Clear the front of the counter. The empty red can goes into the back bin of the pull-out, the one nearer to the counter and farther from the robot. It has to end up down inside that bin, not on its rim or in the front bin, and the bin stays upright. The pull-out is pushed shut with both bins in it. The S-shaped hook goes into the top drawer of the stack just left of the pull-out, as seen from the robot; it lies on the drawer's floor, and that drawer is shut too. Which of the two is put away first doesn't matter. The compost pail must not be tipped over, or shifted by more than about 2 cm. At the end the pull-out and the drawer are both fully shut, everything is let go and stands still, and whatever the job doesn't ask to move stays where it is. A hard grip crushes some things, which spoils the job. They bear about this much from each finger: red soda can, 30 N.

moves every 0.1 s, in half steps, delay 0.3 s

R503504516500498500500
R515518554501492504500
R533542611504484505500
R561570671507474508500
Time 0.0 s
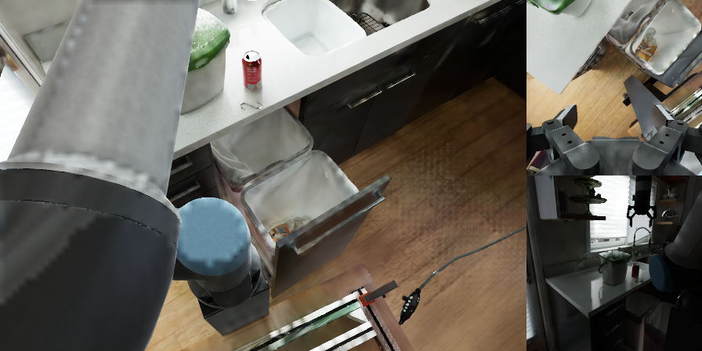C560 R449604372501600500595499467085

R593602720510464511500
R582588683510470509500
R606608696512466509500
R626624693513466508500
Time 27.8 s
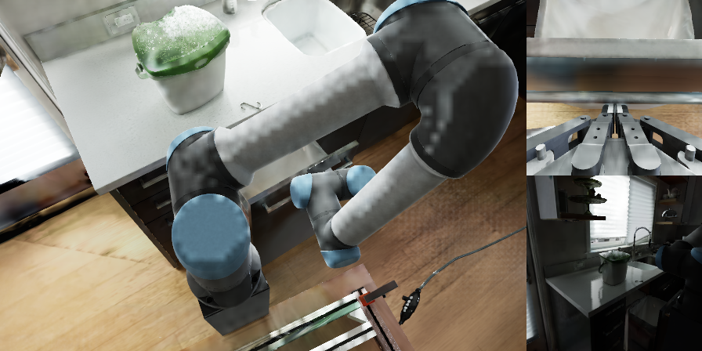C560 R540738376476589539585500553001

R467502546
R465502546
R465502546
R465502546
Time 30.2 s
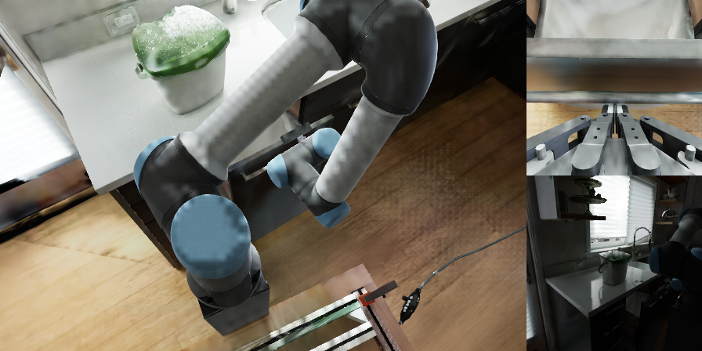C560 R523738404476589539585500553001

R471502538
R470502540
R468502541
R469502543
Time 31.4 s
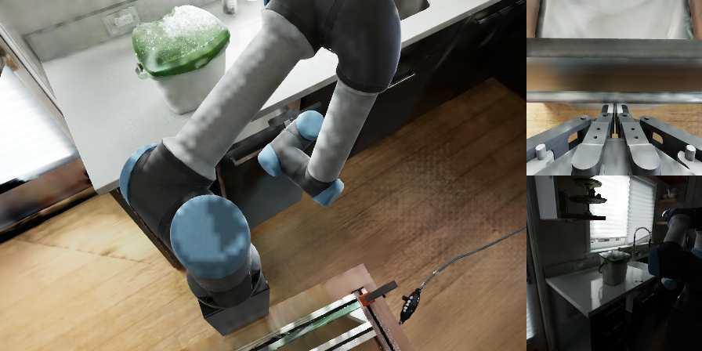C560 R513738418476589539585500553001

R469502543
R467502544
R467502544
R467502544
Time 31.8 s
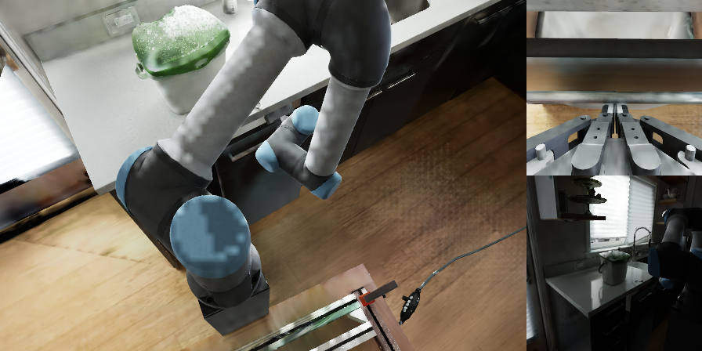C560 R511738423476589539585500553001

R473502537
R472502535
R474502535
R477502530
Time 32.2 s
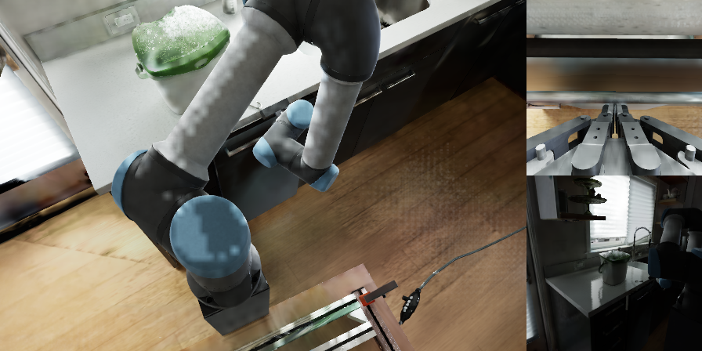C560 R508738427476589539585500553001

R479502524
R481502519
R485502516
R487502511
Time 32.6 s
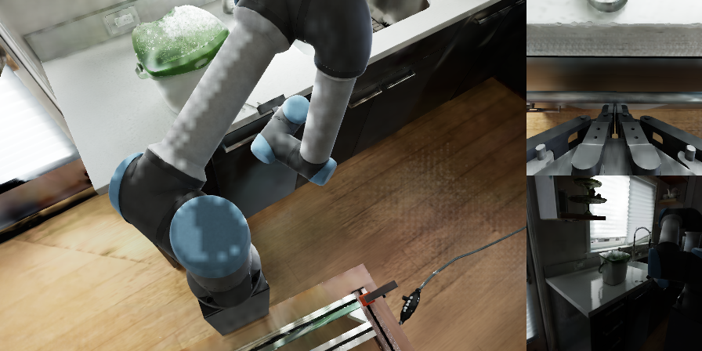C560 R505738432476589539585500553001

R489502510
R490502508
R491502505
R491502505
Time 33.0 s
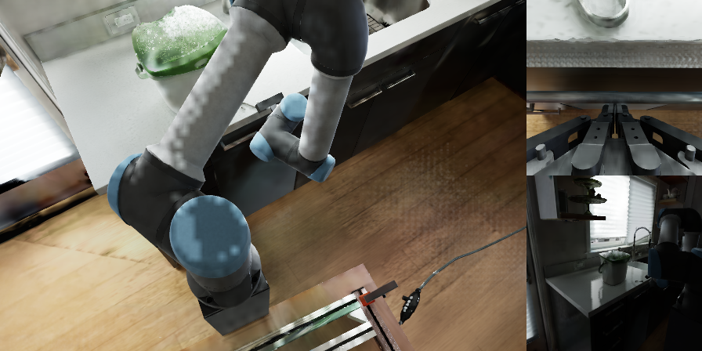C560 R504738433476589539585500553001

R493502505
R500500494503500501525
R506498481503500501525
R513496472501500502525
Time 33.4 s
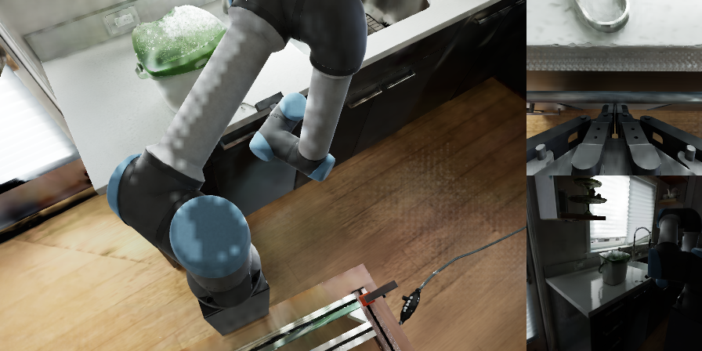C560 R504738434476589539585500553001

R511496473501500502525
R515490471500500500513
R519482470
R521476469
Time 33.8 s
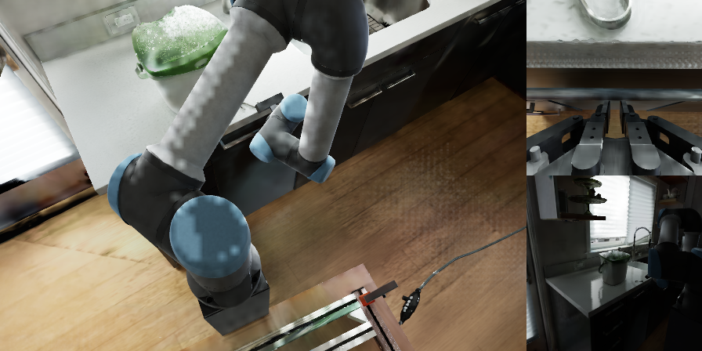C560 R504738433475588540585500553019

R524472466
R524470466
R525468463
R525468463
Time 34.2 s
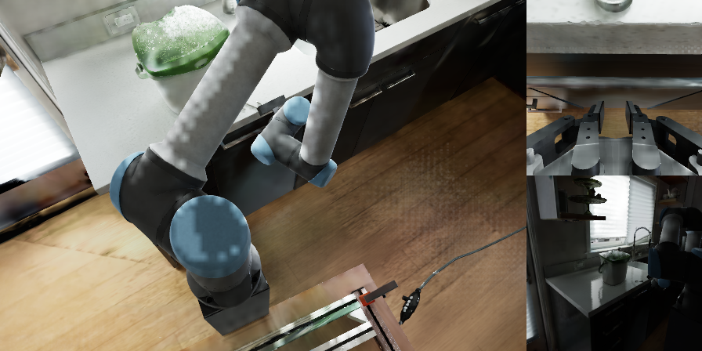C560 R505737429475588540585500553026

R525468463
R520474472
R514482480
R510488486
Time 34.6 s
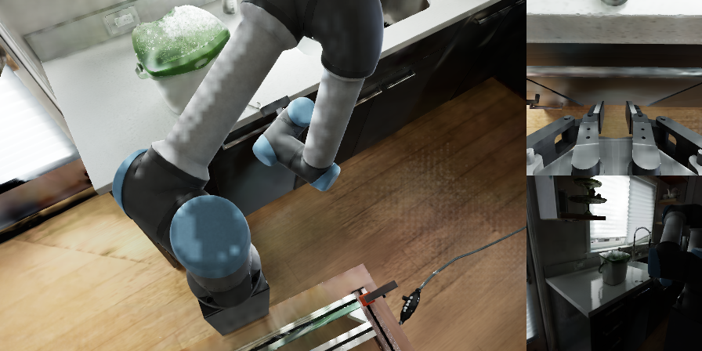C560 R508733425475588540585500553026

R506494492
R504496494
R503498497
hold
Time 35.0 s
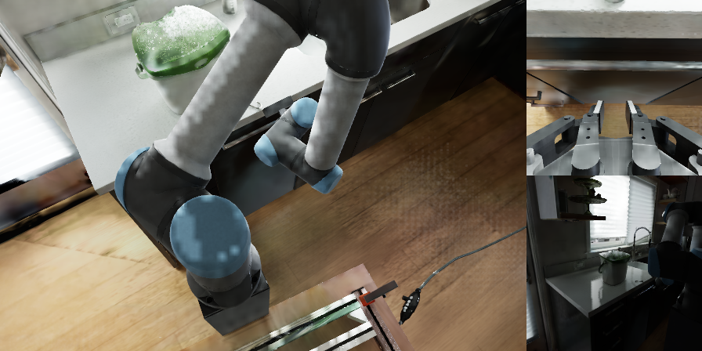C560 R510731423475588540585500553026

hold
hold
hold
R493502498499502503500
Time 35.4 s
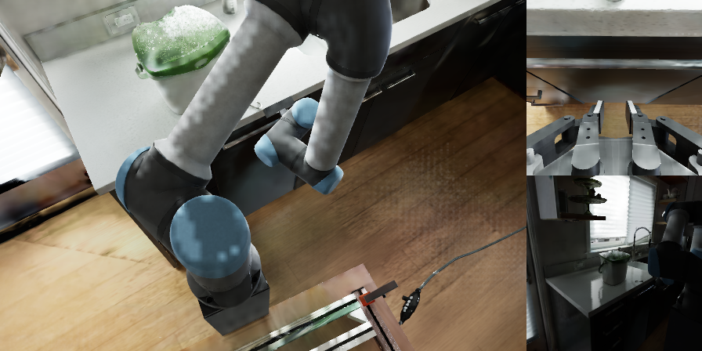C560 R510731422475588540585500553026

R476508494497508510500
R450514484493514522500
R417522470489524534500
R383530457483532548500
R354532442477540561500
R328532429470548570500
R312526418462554579500
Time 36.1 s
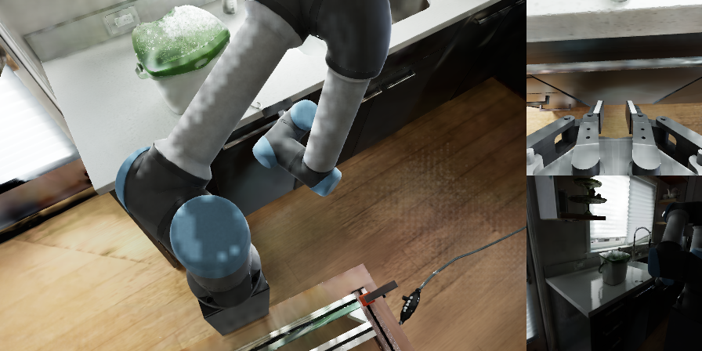C560 R506732421471587539587507548026

R301518412454558584500
R296506405447560589500
R299494402442560588500
R308484403438560588500
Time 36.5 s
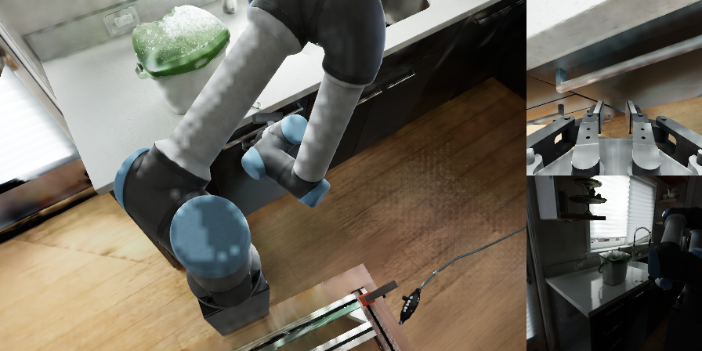C560 R487735413455581537589536529026

R320474405437556584500
R337468412437552580500
R357464419439546573500
R380464430444540562500
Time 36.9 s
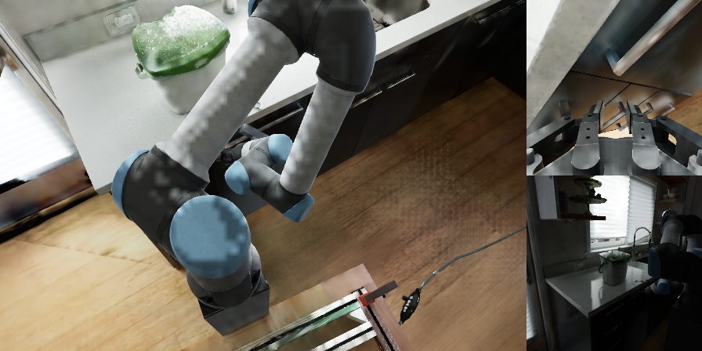C560 R463735402436569534572569496026

R403468443452532551500
R430476457465522538500
R454484472476514523500
R471492483486508514500
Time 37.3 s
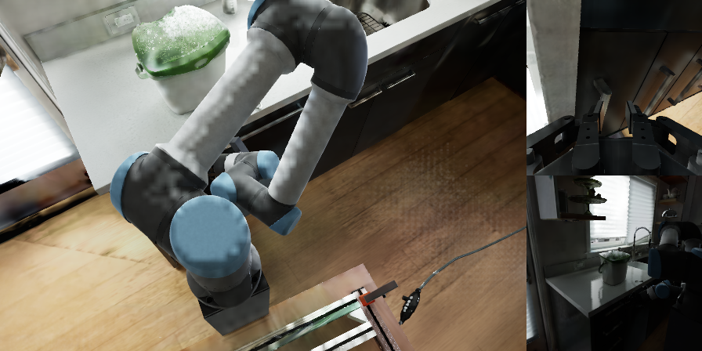C560 R446731393424555533545582465026

R483496489492504507500
R488498491
R492500494
R494500494
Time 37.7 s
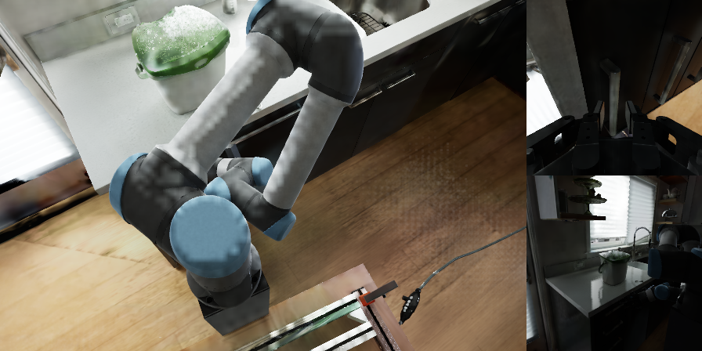C560 R440728389420550533532582453026

R494502496
R497502497
hold
hold
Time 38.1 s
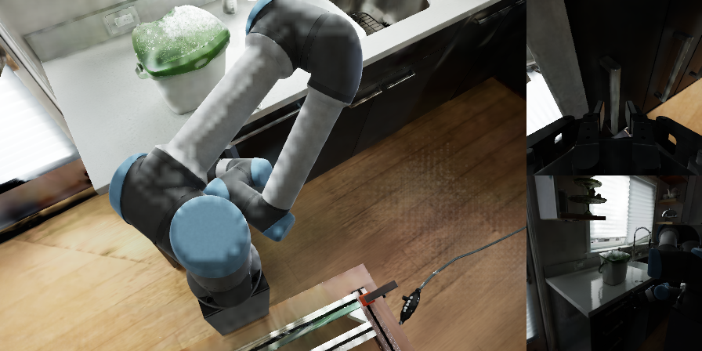C560 R439728389419549533530582451026

hold
hold
hold
R497506510
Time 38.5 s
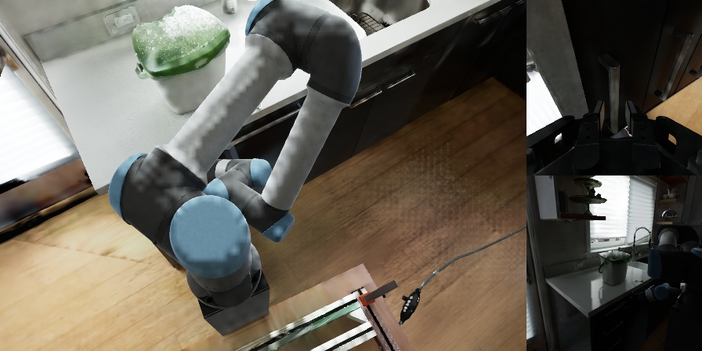C560 R439728388419549532530582451026

R491514518
R486520526
R484526531
R482528534
R484524527
R486524526
R486524526
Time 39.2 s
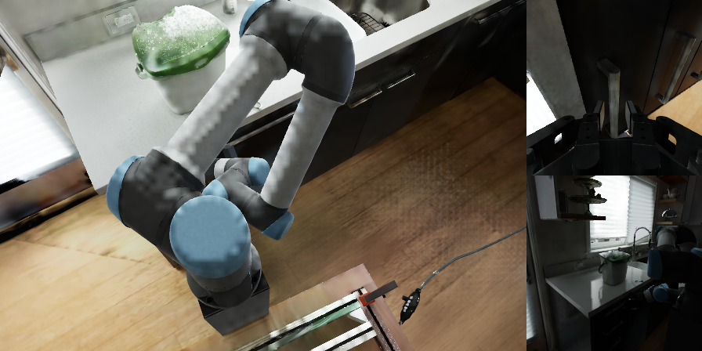C560 R437730391419549532530582451026

R487522524
R490520520
R493514511
R499510504
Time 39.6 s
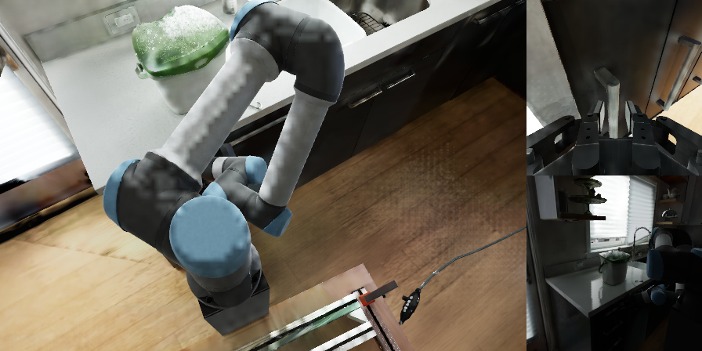C560 R435733394419549532530582451026

R503506497500498500500
R506504494
R511502488498498501500
R514500485
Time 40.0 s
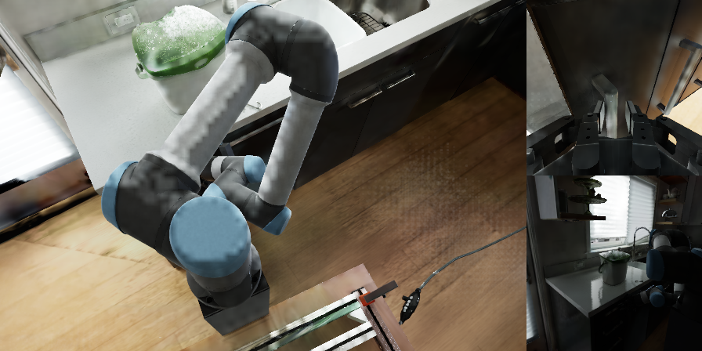C560 R434735395419549532530582451026

R519500476496496501500
R523500469496494499500
R525500463494494500500
R528498460494494500500
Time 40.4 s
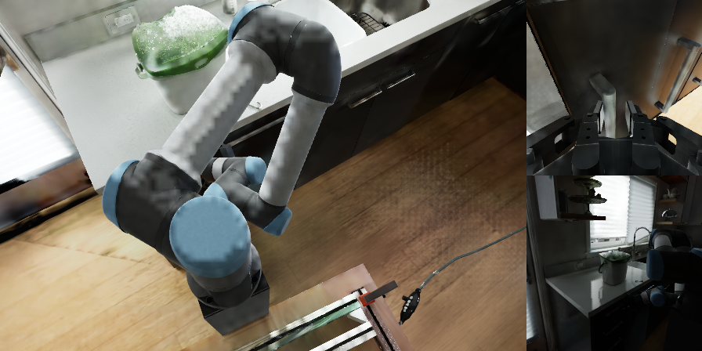C560 R435735394419549531530582451026

R528498460494494500500
R530498460494494500500
R530498460494494502500
R530498458494494502500
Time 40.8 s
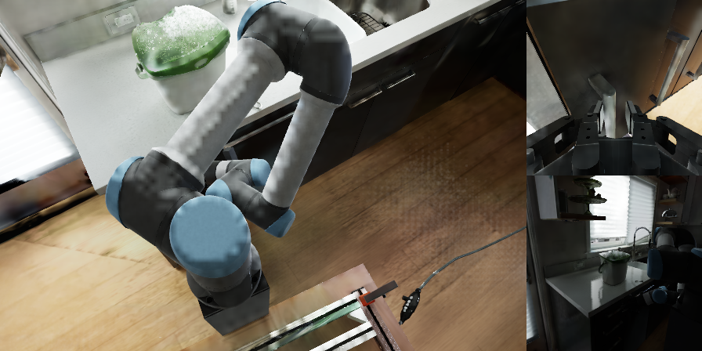C560 R438736390418549528531581450026

R530498458494494502500
R530498460494494500500
R525498468494496500500
R525498468494496500500
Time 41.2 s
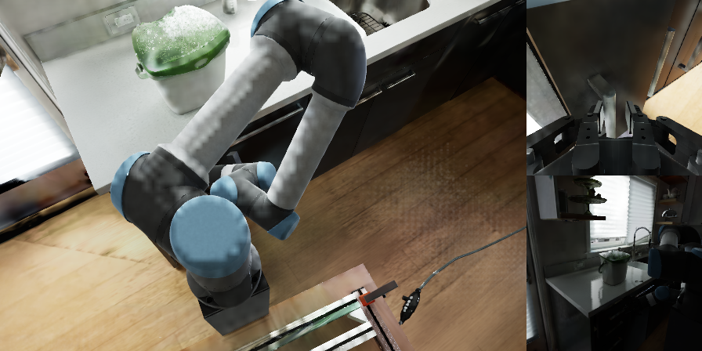C560 R441736385417549525532580449026

R527498467494494500500
R528498465494494502500
R529498462494494502500
R530498460494494502500
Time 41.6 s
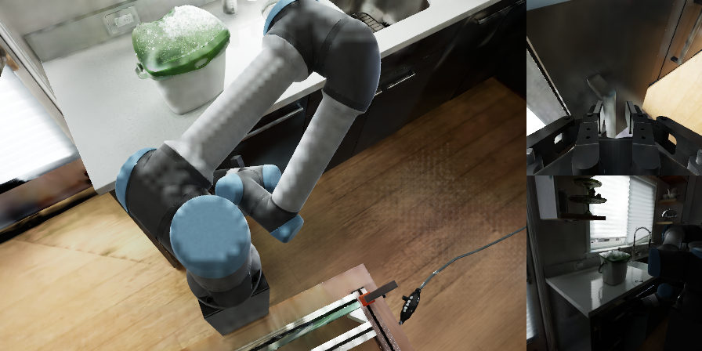C560 R443735380416549522532579447026

R530498460496494501500
R530498460496494499500
R530498460494494500500
R525498468496496499500
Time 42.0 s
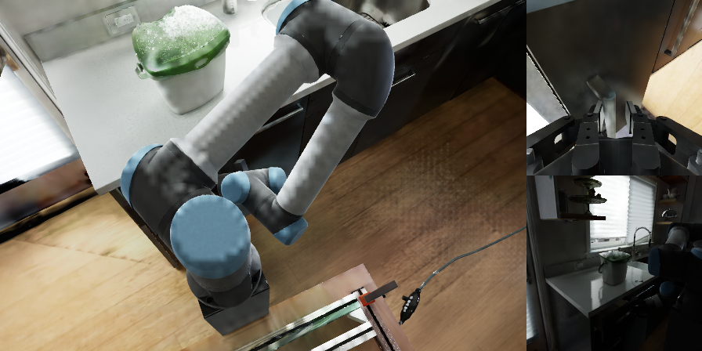C560 R446735376415549518533577446026

R527498467496496499500
R527498467496496501500
R528498465494494502500
R529498462494494502500
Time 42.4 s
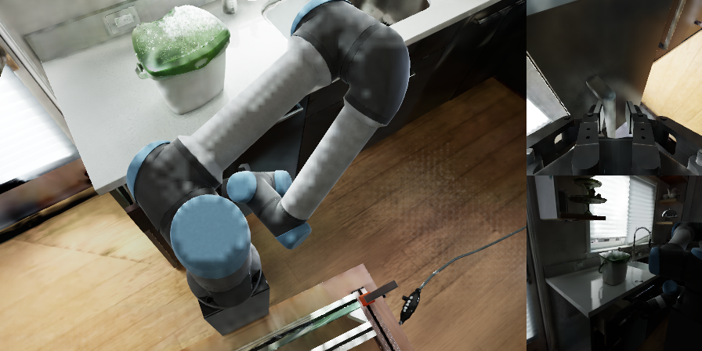C560 R449735371414549516534577445026

R530498460494494500500
R532498459494494500500
R532500459494494500500
R532500459494494500500
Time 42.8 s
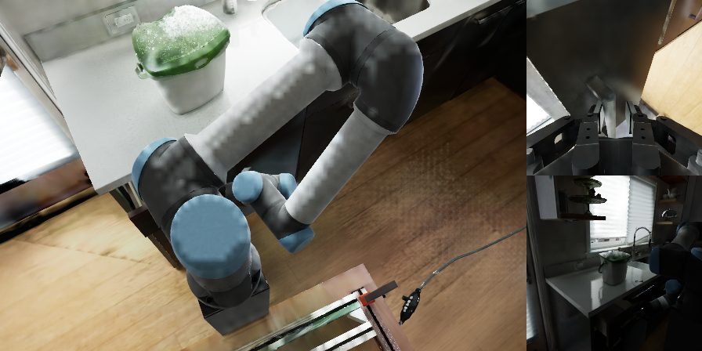C560 R452735367413548512534575444026

R527500467496494499500
R525500470
R523500470497496499500
R519496476
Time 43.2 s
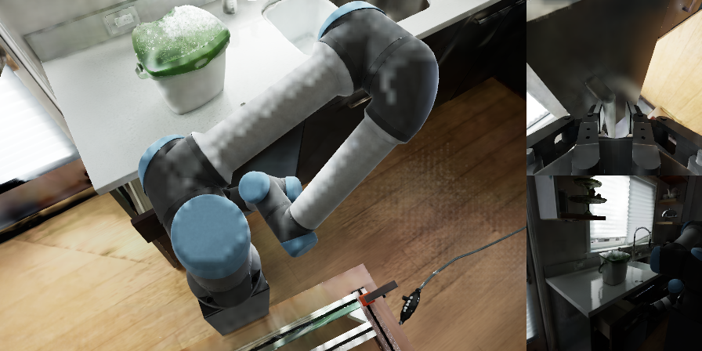C560 R455735362413548509535574443026

R517490481
R517482481
R518476479
R521470476
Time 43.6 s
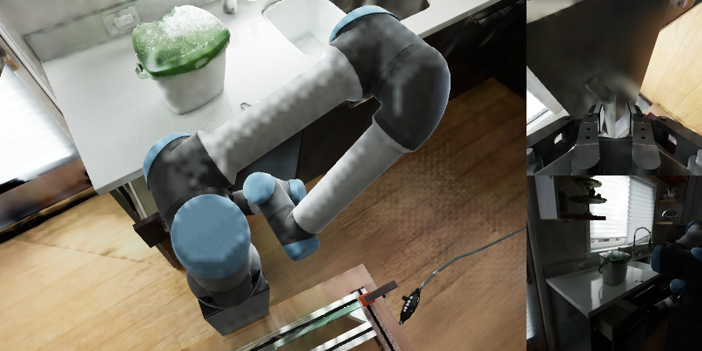C560 R458735358413548507536573442026

R520468474
R518464479500500500534
R515460484500500500534
R515456488500500500534
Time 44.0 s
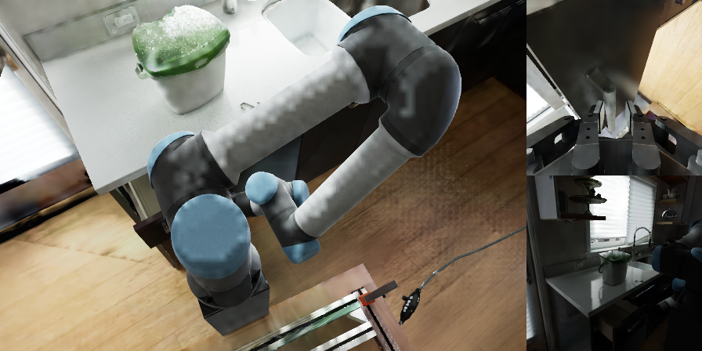C560 R459733355413548506536573442026

R514452493500500500534
R513452493500500500522
R513450495500500500508
R511450496
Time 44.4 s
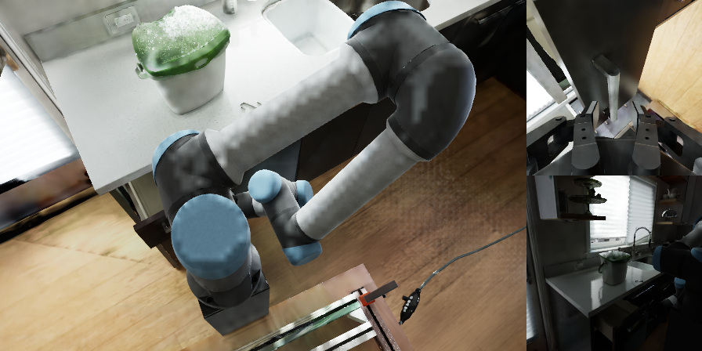C560 R461729353412548506536573442038

R509456497
R508468497
R506480498
R504488499
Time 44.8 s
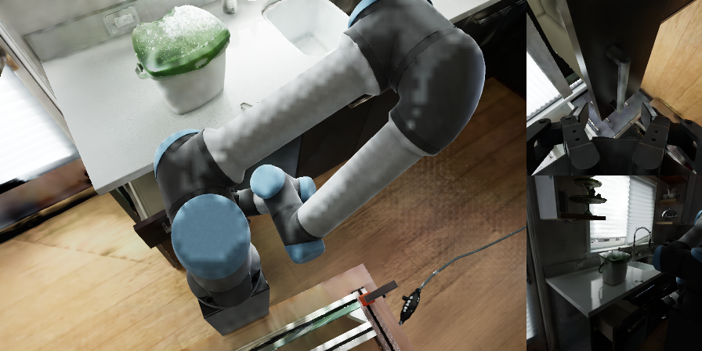C560 R462722353412548506536573442060

R504494499
R504496499
R504498499
hold
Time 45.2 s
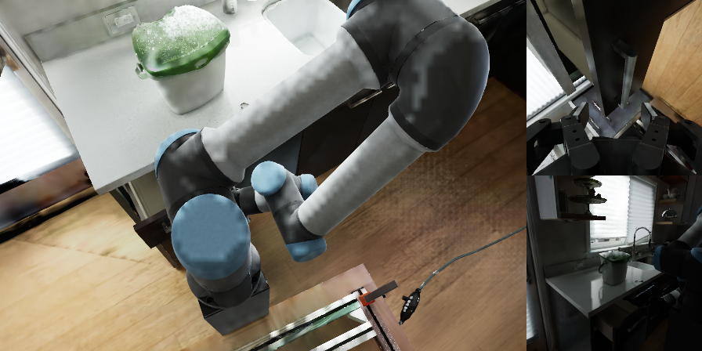C560 R463720352412548506536573442060

hold
hold
hold
hold
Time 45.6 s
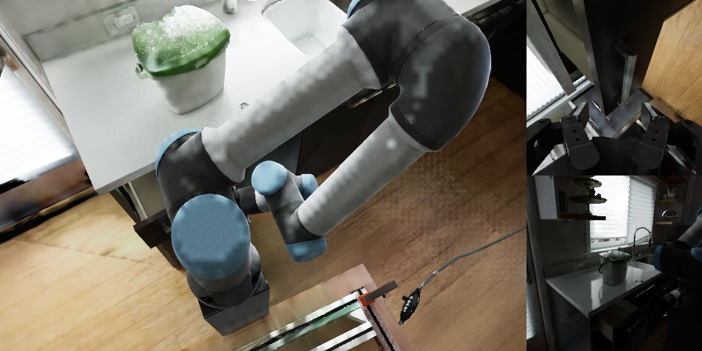C560 R463719352412548506536573442060

R529518511509490488500
R605554545530462460500
R702574613557424427500
R689566609554430432500
R739536689571404413500
R680512661556426436500
R686470714562414429500
